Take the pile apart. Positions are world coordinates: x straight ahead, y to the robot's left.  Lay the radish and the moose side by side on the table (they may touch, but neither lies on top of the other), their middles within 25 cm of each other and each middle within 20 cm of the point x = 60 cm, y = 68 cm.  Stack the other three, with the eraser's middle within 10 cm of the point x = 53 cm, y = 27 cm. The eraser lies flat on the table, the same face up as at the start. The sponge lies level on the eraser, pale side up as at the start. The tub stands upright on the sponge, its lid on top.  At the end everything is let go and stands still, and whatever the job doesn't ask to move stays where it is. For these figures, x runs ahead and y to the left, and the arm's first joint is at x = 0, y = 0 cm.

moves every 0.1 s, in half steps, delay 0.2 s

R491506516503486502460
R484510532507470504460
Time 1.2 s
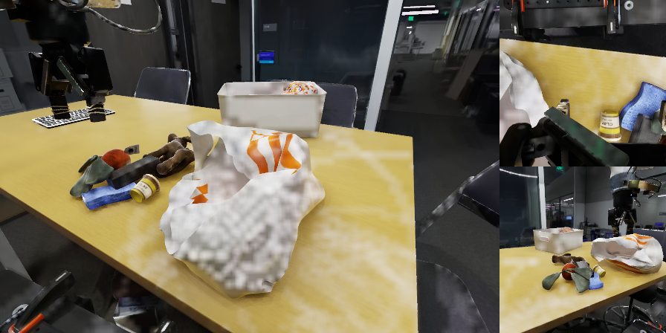C527 R431530351500599485409506541083e414432246

R476516546510458506461
R472520553509452508471
R472522558509450508480
R471520559510450510490
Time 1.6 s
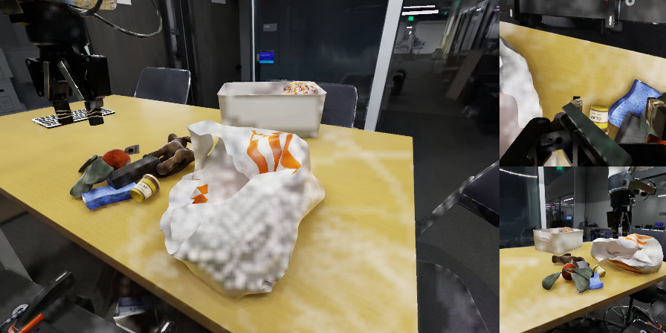C527 R429531355501599489404504528057e415431247

R472518562510450510500
R471516564510448510500
R470514566509448512500
R469514567509448512500
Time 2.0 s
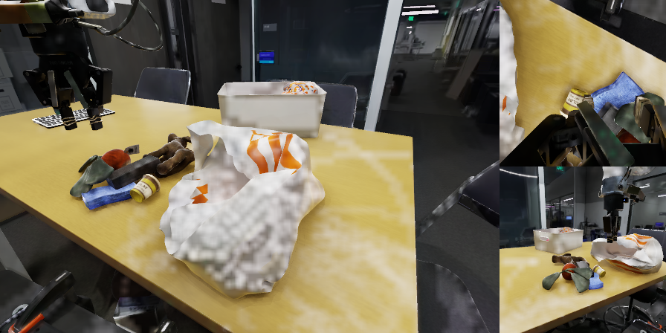C527 R425535362500600495400501503042e418430252

R468514569509448512500
R468514569509448512500
R468516569511450513500
R468516569511450513500
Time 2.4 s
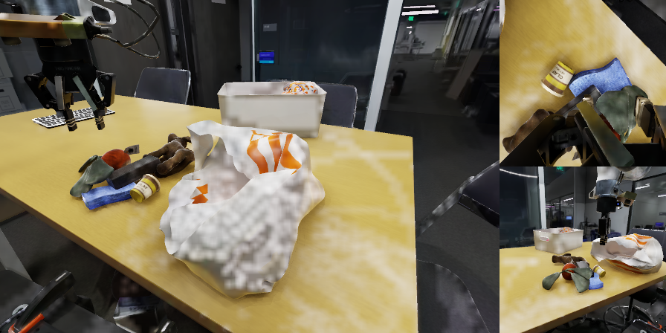C527 R420537370498600499403497477042e420429258

R468516569512450511500
R468514569510448510500
R465514570510448510500
R465514570510448510500
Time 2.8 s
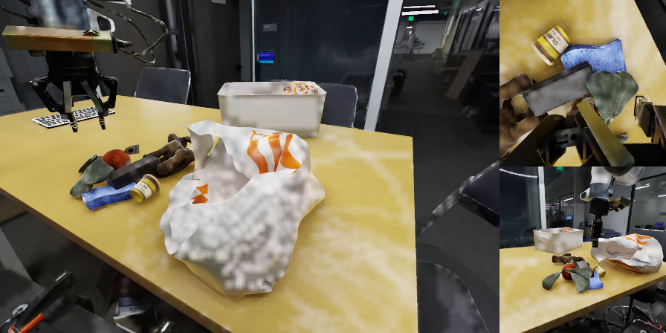C527 R417540377493600503410495456042e422428264

R466516573512448511500
R468516572512448511500
R468516572512448511500
R468516572510450510500
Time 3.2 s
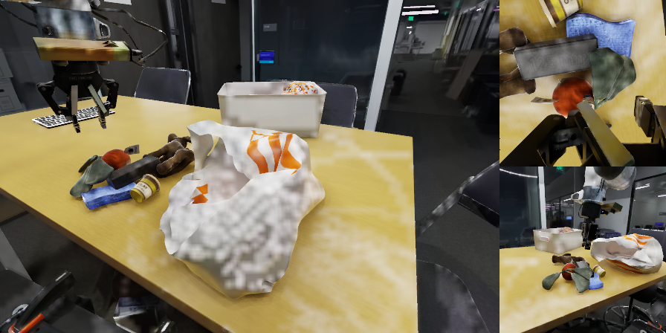C527 R411543386488599506427495431042e424428273

R476510558508464509500
R478510554507466508500
R480508551507468508500
R479506550509470508500
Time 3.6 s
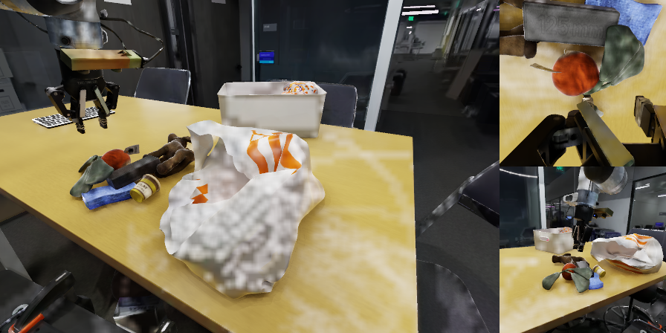C527 R408545393483598507445496417042e424429281

R483504541508478507500
R485504538506480506500
R487502534506482506500
R487500534506482506500
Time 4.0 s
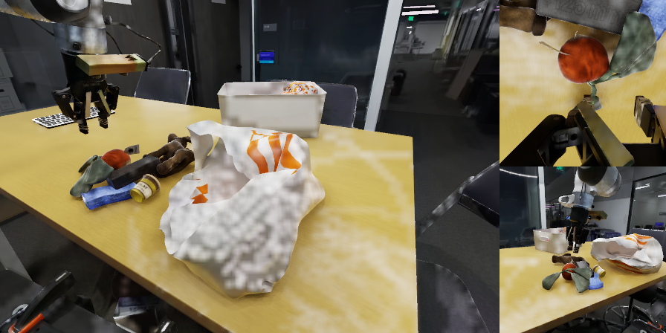C527 R405547397480598507457497410042e424430286

R487500534506482506500
R487502534506484506500
R486502533506484506500
R489500528504490505500
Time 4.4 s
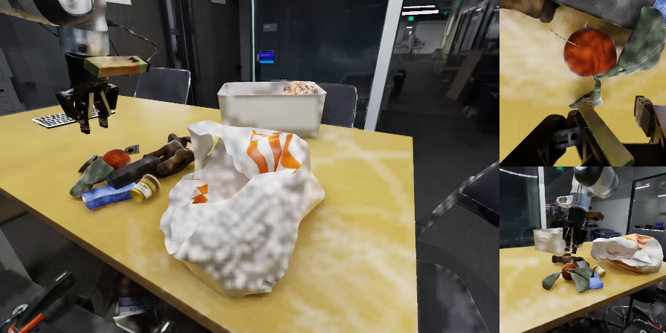C527 R404547400478597507465499406042e424431288

R492498523502494504500
R494496519
R495496518
R496496516
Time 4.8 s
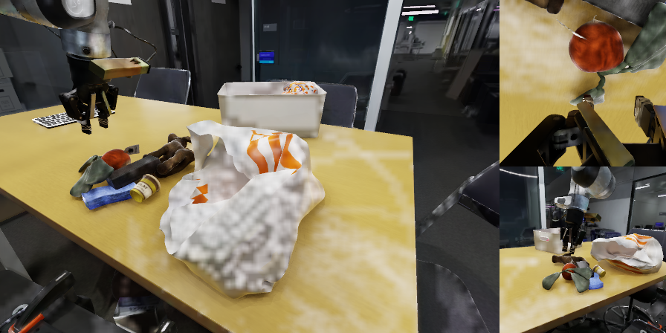C527 R403548402477597507469499405042e424431290

R497496514
R496496511
R498498508
hold
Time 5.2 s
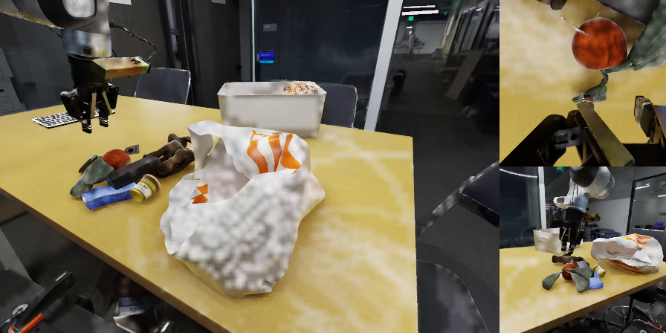C527 R403548403476597507470500405042e424432291

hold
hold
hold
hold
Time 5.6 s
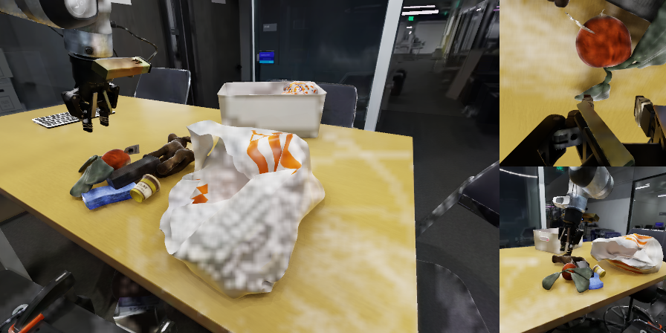C527 R402548404475597507470500405042e424432292

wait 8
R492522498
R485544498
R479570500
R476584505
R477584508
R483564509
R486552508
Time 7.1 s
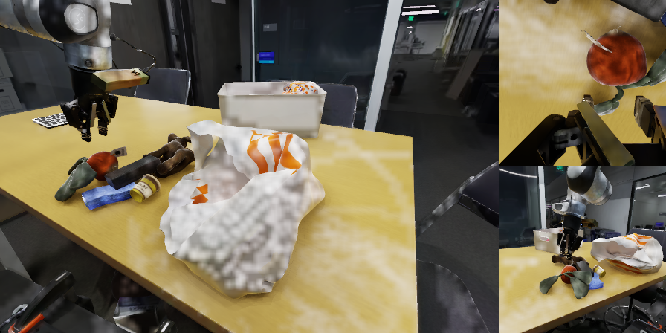C527 R400555403475597505470498405042e424433296

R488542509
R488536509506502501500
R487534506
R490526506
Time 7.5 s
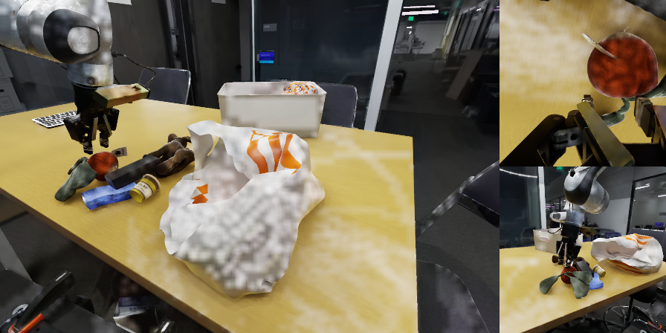C527 R398563404475597505470497405042e423435301

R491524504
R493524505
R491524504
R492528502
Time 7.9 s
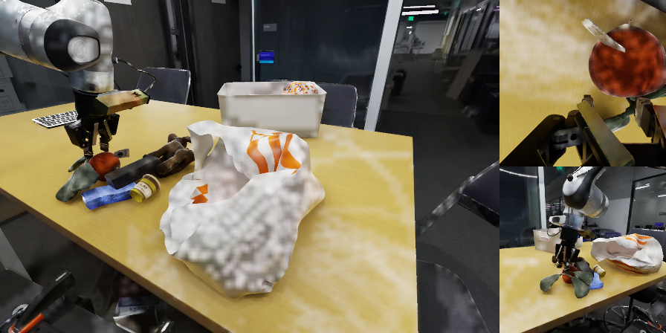C527 R397566404474597506470498405042e423436303

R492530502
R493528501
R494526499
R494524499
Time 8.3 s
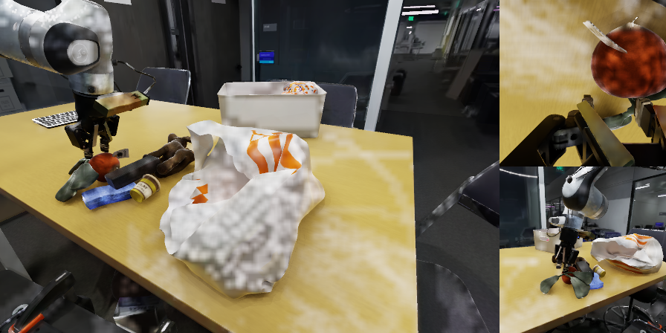C527 R397567405474596507469498405042e423437304

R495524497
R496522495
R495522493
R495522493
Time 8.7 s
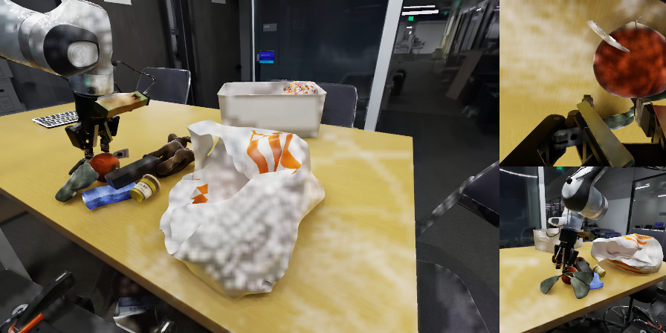C527 R397567406475596508469499405042e423437304

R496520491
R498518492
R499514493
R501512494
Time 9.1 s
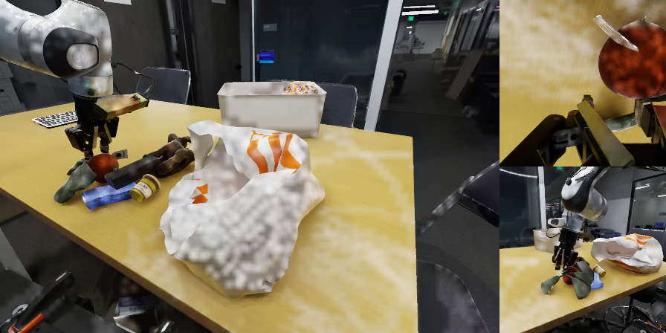C527 R396568406475596508469500405042e423437305

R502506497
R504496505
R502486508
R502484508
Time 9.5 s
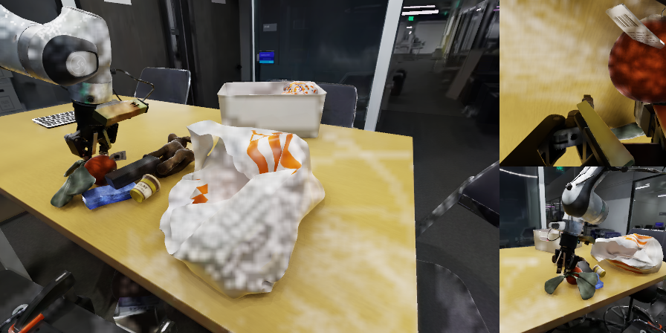C527 R396572404475597507470499405042e423438306

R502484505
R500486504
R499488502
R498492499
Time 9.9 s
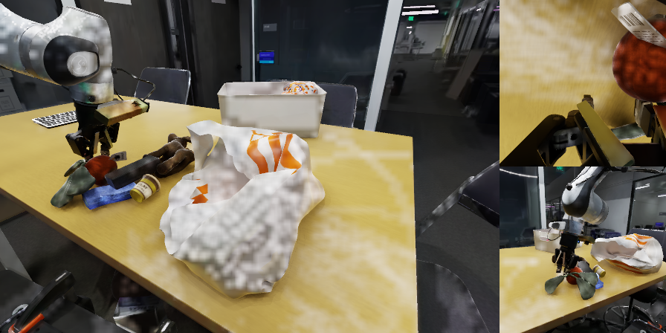C527 R396571405475596508469500405042e423438306

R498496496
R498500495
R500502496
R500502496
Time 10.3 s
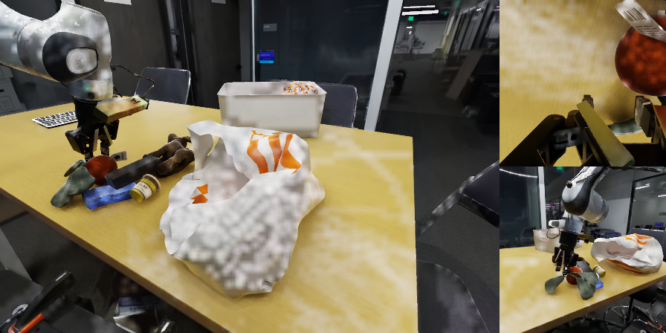C527 R396570405475596509469501405042e423437305

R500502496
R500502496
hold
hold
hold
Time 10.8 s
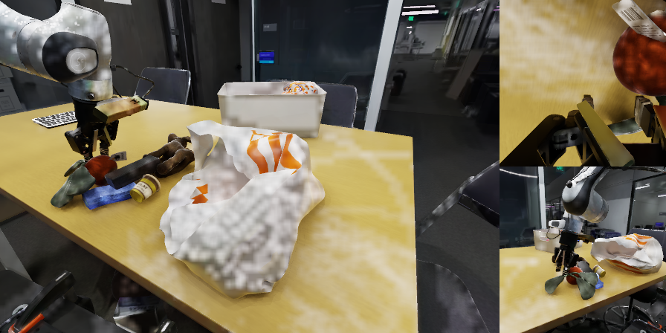C527 R396570405475596508470500405042e423437305

hold
R505480498
R511462497
R506440478
R499426461
R486454448501498498500
R480486442
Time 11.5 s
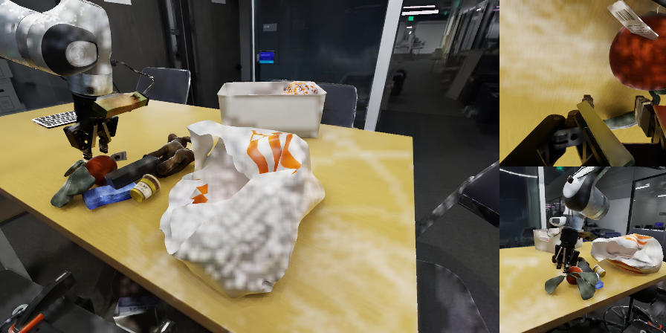C527 R396566404474596507470499405042e423436302

R473514446
R478520462
R483524481
R489524496504504498500
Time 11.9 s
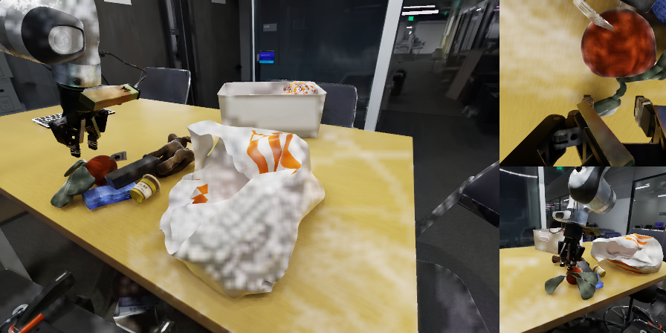C527 R394562397474596506472498404042e423433296

R489526503504504498500
R489524507504504498500
R488528509504504498500
R489530512
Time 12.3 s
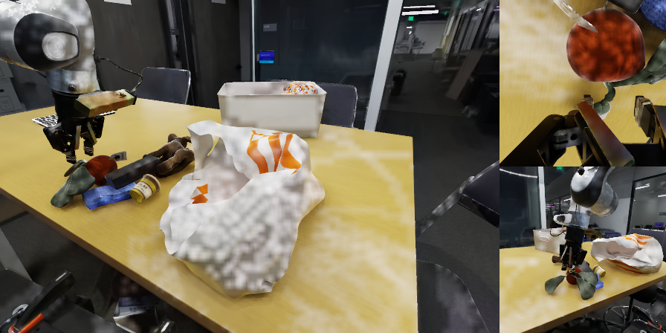C527 R393565394475597505472498404042e422433296

R489532512
R489532512
R489526512
R490520513
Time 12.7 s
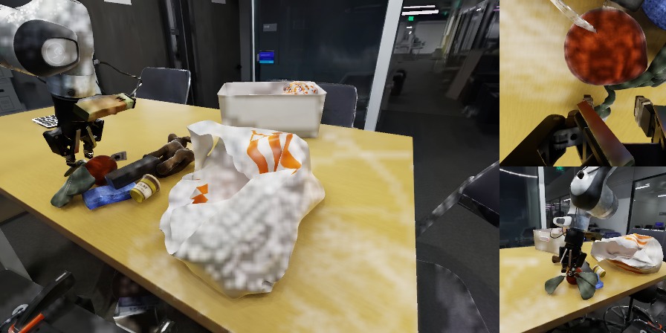C527 R392567394475597505472498404042e422434297

R490514513
R490512513
R490510513
R490510513
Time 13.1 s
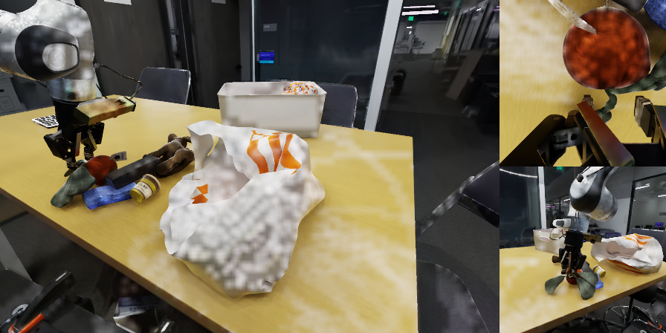C527 R392569394475597505472498404042e422434298

R492510509
R496508507
R500506504
hold
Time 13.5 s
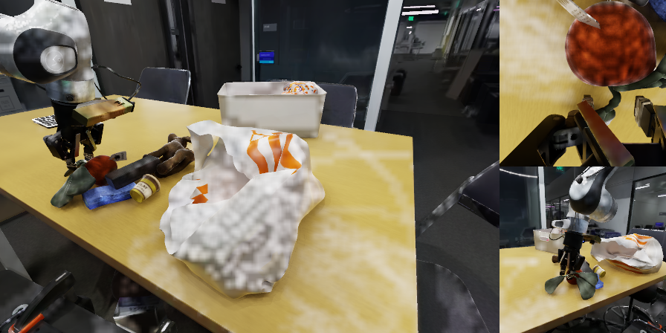C527 R391569395476597507471499404042e422434299

hold
hold
R501496503
hold
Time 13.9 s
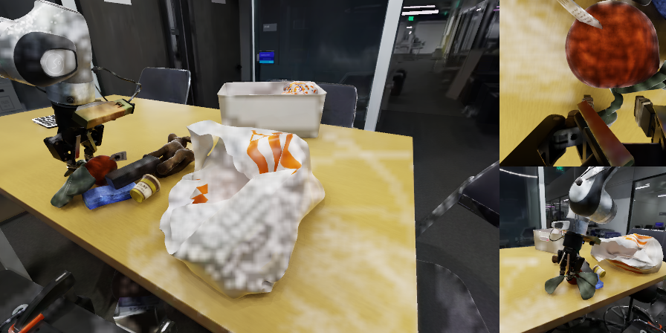C527 R391570396476597507471500404042e422435300

hold
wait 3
R501500498499500502460
R501500498499500502460
R501500498499500502460
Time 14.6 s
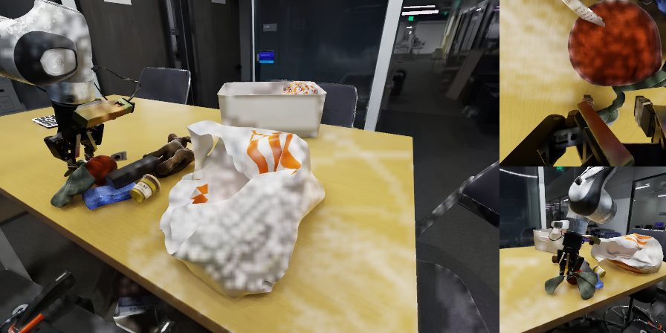C527 R391570396476597508471500404041e422435300

R501500498499500502470
R501500498500500500479
R501500498500498500488
R499500497500498500492
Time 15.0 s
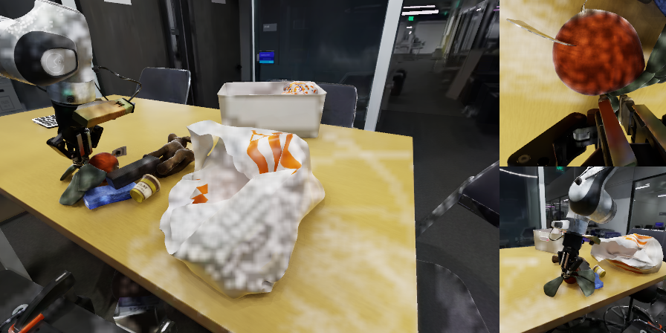C527 R391570396475597508470500405010e422435300

R499500497500498500493
R499500497500498500493
R499500497500498500493
hold
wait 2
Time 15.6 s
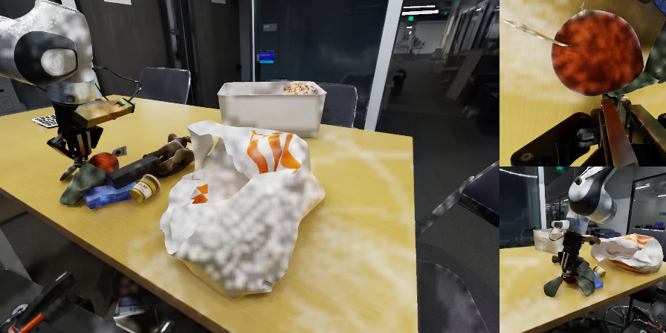C527 R391570396475597508470500405006e422435300

hold
R498480499
R497460501
R485428510500506500494
R476400518500510500494
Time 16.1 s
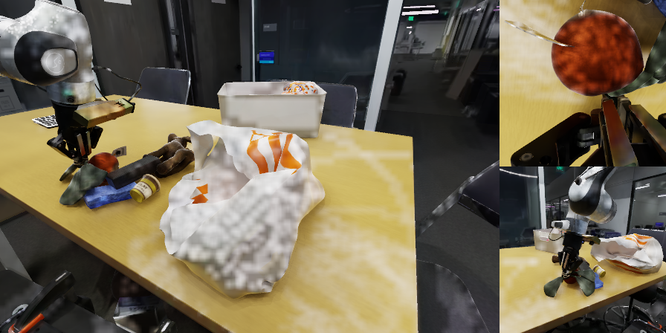C527 R391570396475597507471500404006e422435299

R458402534501514498494
R444418542502516497494
R434440548500518496494
R428466554498518495494
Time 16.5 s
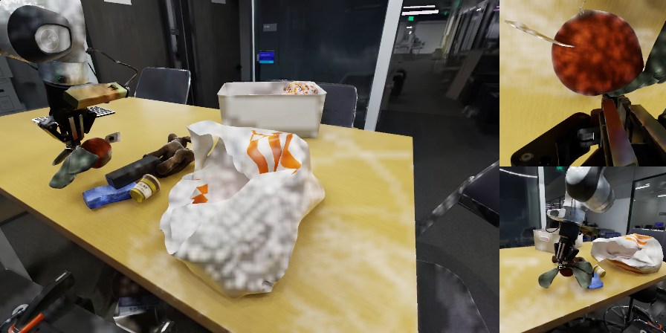C527 R386559399474596508468499405006e421433296

R425486559498518496494
R423500567498518496494
R422510573498518496494
R420512576498518496494
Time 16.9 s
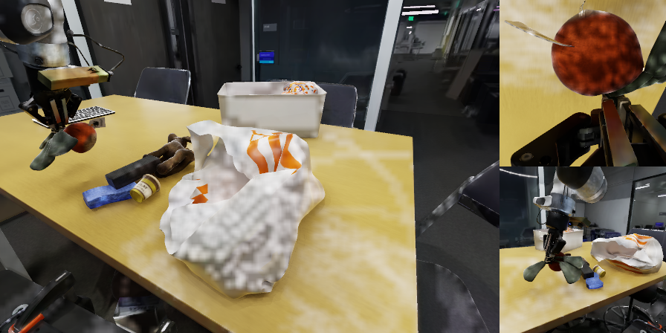C527 R376551405475596511461500408006e420434297

R416512579499518497494
R415510581499518497494
R415508581500518496494
R416508579500518496494
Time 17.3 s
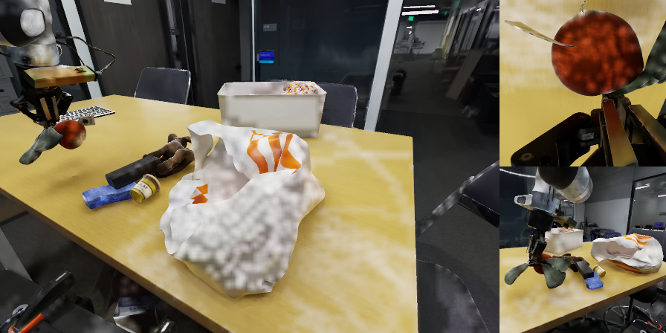C527 R364552413475596512454499411006e417438305

R440508560500514496494
R442508561500514496494
R442508566498514495494
R431508573499516493494
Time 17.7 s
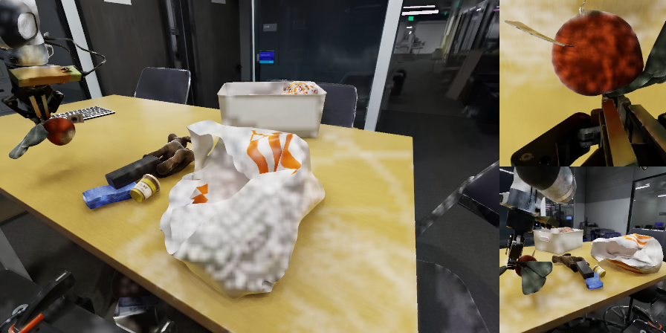C527 R353552421475596513448498414006e413443313

R421508579501518494494
R417510582501518494494
R416512583501518494494
R418514584501518494494
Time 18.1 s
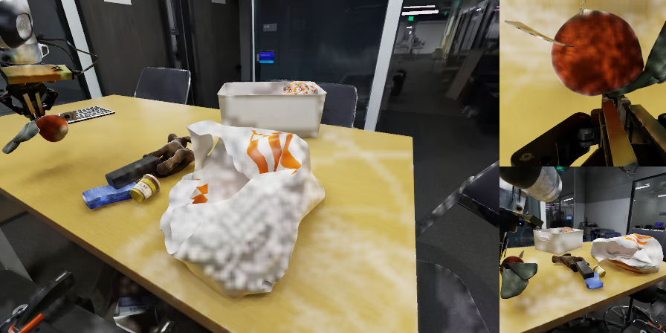C527 R343552429476596514443498418006e408449319

R417516586503518495494
R417518586504520493494
R419534583504520493494
R423546578504518493494
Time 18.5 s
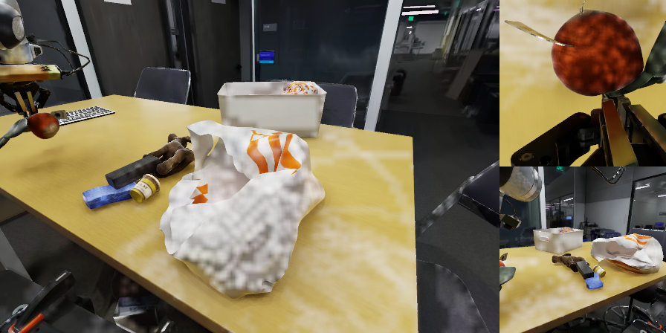C527 R332552437477596514438496422006e402458326

R431554573504518493494
R453544558504514493494
R465544549507512492494
R476542539507510492494
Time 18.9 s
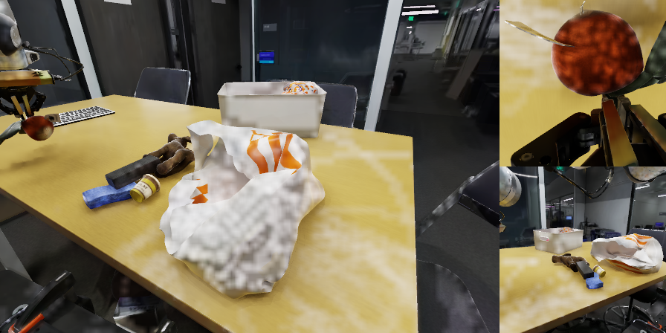C527 R322557445478596515432495427006e395471332

R479540532507510492494
R483532525507508492494
R486530520507506492494
R490526517507504492494
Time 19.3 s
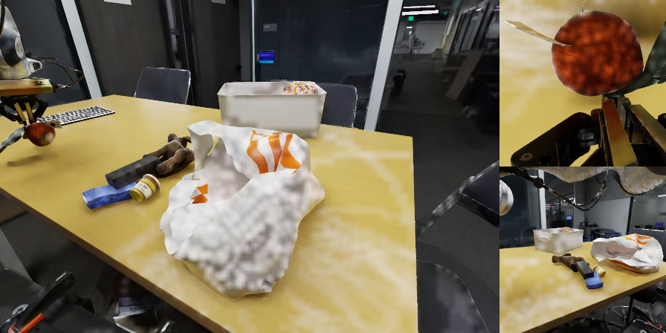C527 R319563448478596515430495429006e392479336

R491524516507504492494
R491522516507504492494
R491524516507504492494
R492524514507504492494
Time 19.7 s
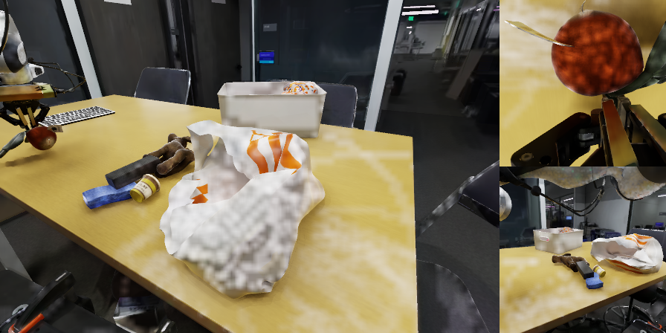C527 R318566449478596515430495429006e391482336

R492520514507504492494
R492514514507504492494
R492508514508504493494
R493506512508504493494
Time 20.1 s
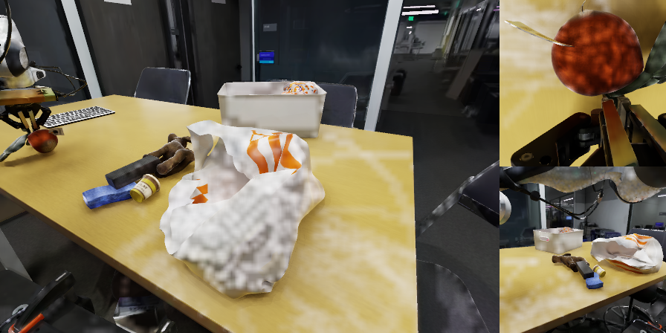C527 R318569449478597515429495429006e391485337

R491504511507504492494
R491504511507504492494
R492504509506504494494
R494506506505502496494
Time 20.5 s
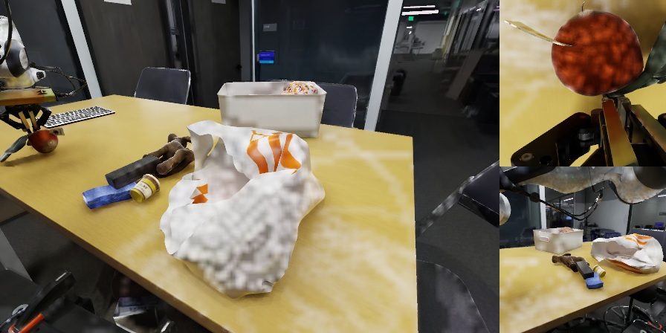C527 R318569450479597516429496430006e390485337

R500504504
R502502505
R504500505
hold
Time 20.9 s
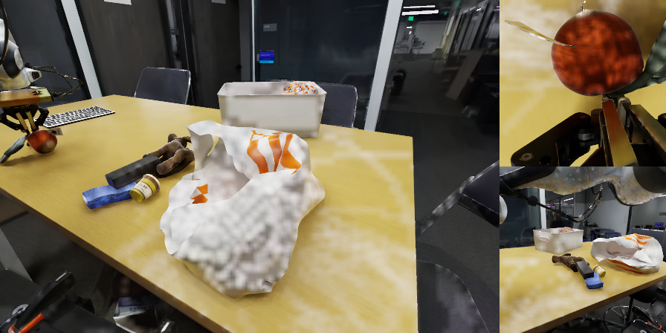C527 R317570450482597518428500430006e389487337

hold
hold
hold
R501498498500500500540
R501496498500500500540
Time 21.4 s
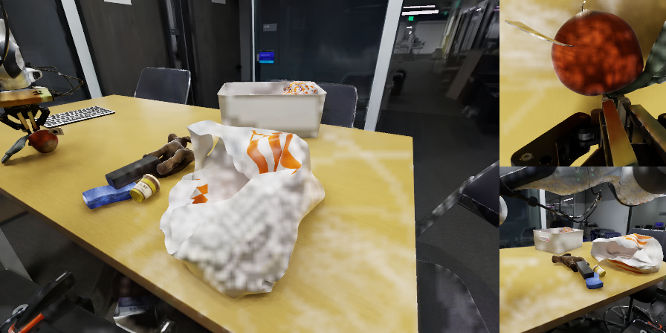C527 R317570451482597518428500430006e389487337

R505472491500500500540
R510450487500500500540
R529420473498512499540
R549396459495524497540
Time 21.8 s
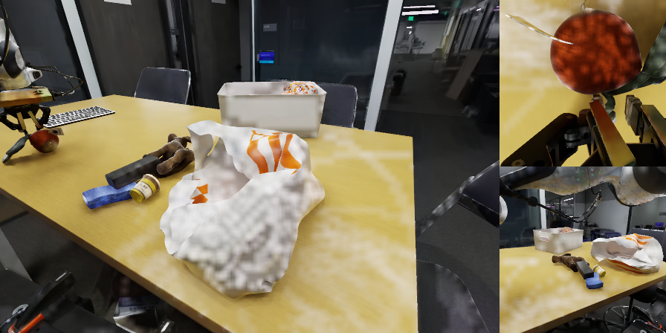C527 R317569452482597519428500431029e389486336

R570404441491532495532
R589420429490534494524
R597444419489534491515
R604468414489534491507
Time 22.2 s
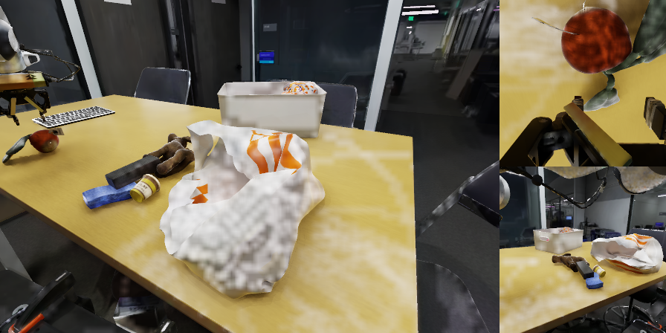C527 R320556451483596522421500439064e391477334

R607486413489536491500
R606496415490536494500
R607500416491536495500
R607500416491536495500
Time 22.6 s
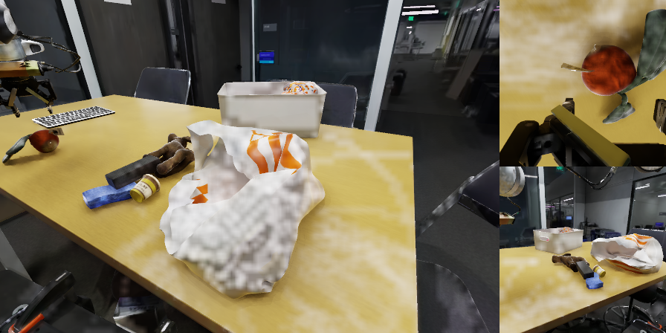C527 R333551444489597520412500453075e395463328

R605498417494534494500
R603498416494534494500
R603496416493534496500
R601496415493534496500
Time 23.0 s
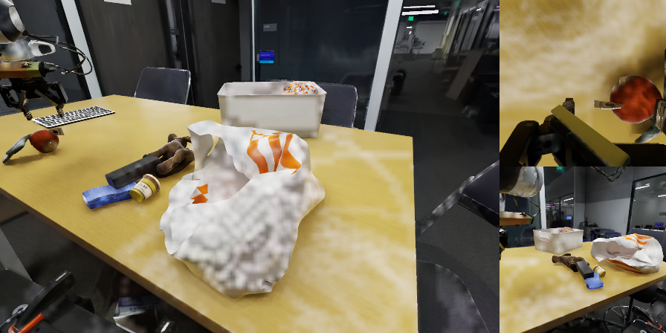C527 R346552437495598519405501470075e400455322

R600496417493536496500
R600498417493536496500
R597498419495536497500
R597498419495534497500
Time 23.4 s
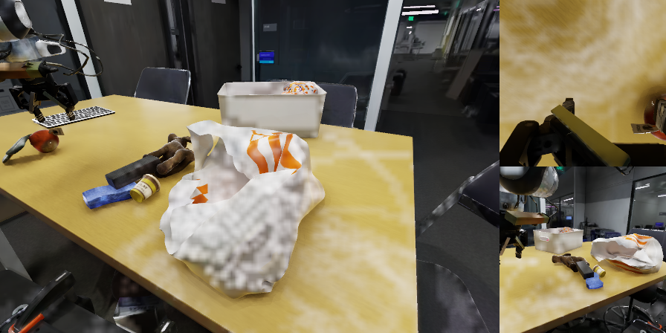C527 R360552430500599516401502487075e404448316

R597498419495536497500
R595498418495534497500
R595496418495536497500
R595496418495536497500
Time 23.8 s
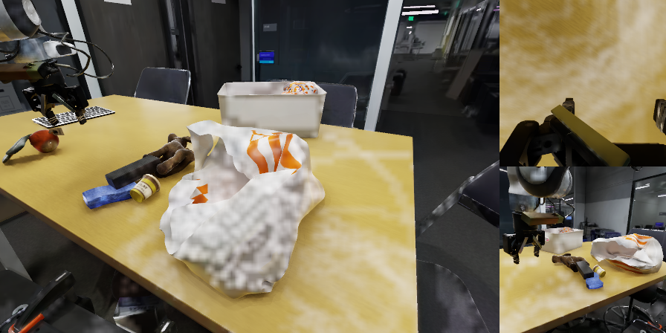C527 R373553423505599513400504505075e408443310

R594498420495534497500
R596498421495534497500
R596498421492536498500
R594498420492536498500
